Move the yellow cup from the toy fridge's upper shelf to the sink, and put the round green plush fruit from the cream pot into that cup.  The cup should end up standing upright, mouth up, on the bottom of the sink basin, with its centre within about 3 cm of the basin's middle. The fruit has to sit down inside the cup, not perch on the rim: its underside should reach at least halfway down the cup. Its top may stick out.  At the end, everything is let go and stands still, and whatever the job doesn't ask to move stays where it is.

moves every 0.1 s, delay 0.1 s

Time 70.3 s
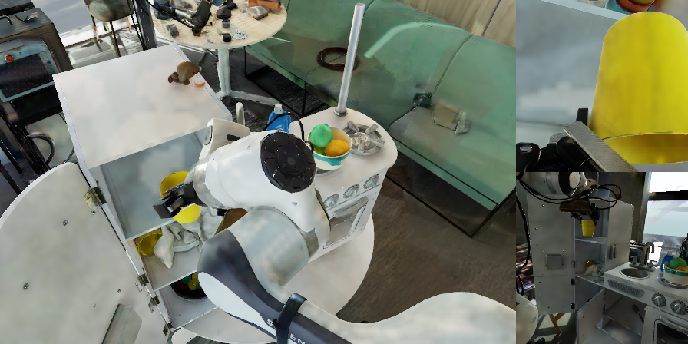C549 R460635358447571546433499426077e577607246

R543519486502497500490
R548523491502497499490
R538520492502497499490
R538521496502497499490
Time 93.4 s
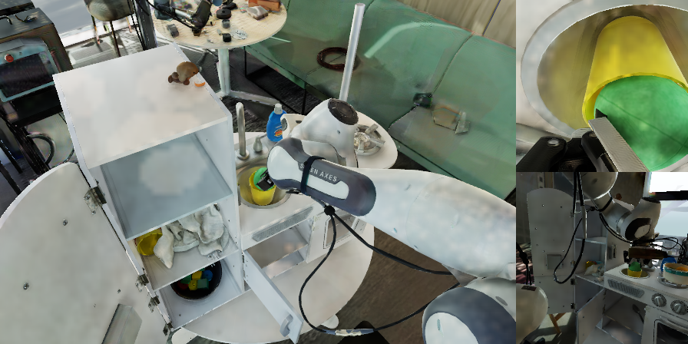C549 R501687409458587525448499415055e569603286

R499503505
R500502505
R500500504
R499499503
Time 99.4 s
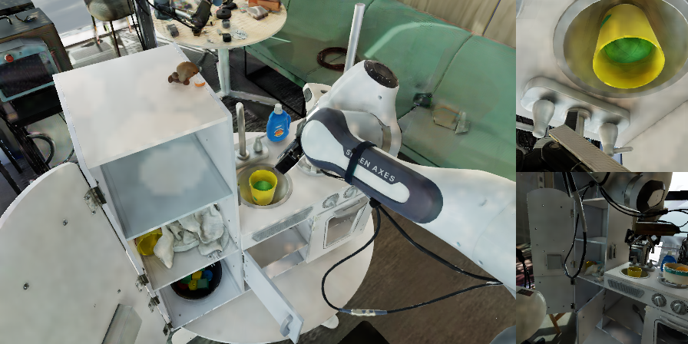C549 R512663405457587525450500414088e581605276

hold
hold
hold
hold
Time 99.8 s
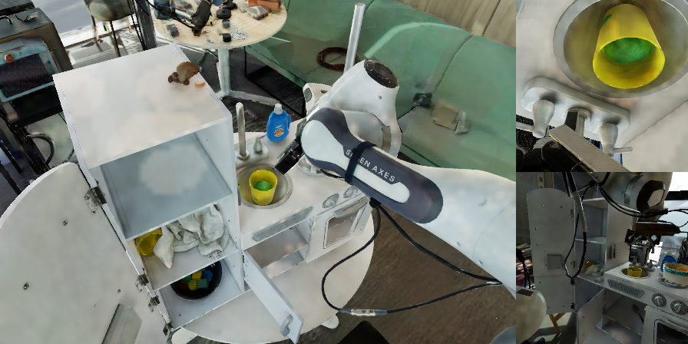C549 R512663405457587525450500414088e581605276

hold
hold
hold
hold
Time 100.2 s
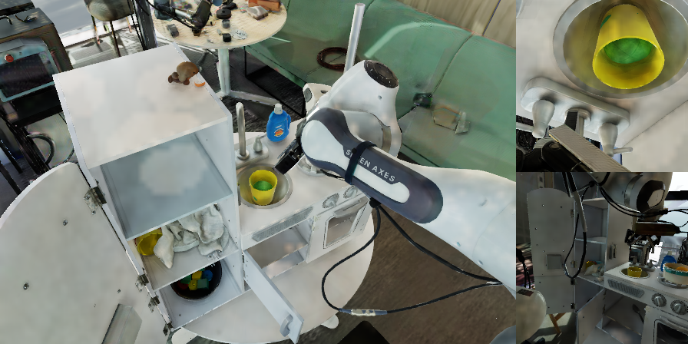C549 R512663405457587525450500414088e581605276

done
